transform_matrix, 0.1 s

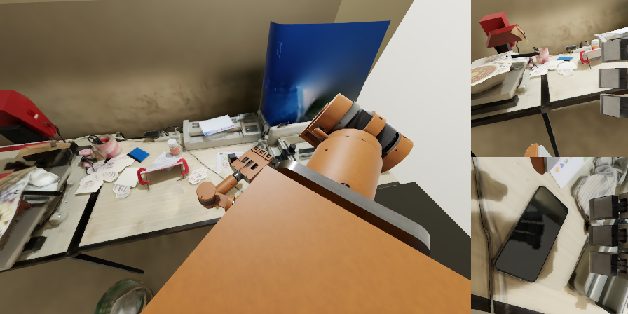R 319 -479 103, 10 0 -99, 85 52 9, 66, tips -135 -45 137, -167 -120 129, -147 -152 128, -121 -177 116. L 431 435 221, 93 2 -38, 14 -95 29, 87, tips -133 49 137, -180 148 125, -155 177 124, -127 200 113. Base. Head -52 48. Camera 66 -48 783, 41 -51 -76, -78 -62 0
right matrix: -0.517 0.850 0.101 0.319 0.855 0.519 0.004 -0.479 -0.049 0.089 -0.995 0.103; gripper: 0.066; thumb: -0.135 -0.045 0.137; index: -0.167 -0.120 0.129; middle: -0.147 -0.152 0.128; ring: -0.121 -0.177 0.116
left matrix: 0.351 0.136 0.927 0.431 0.318 -0.948 0.019 0.435 0.881 0.288 -0.376 0.221; gripper: 0.087; thumb: -0.133 0.049 0.137; index: -0.180 0.148 0.125; middle: -0.155 0.177 0.124; ring: -0.127 0.200 0.113
base: 0.000 0.000 0.000
head: -0.902 0.839

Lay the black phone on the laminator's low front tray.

right middle: -0.147 -0.153 0.128; ring: -0.120 -0.176 0.116
left matrix: 0.351 0.136 0.926 0.431 0.318 -0.948 0.019 0.435 0.881 0.288 -0.376 0.221; thumb: -0.133 0.049 0.136; index: -0.181 0.149 0.125; ring: -0.127 0.201 0.113
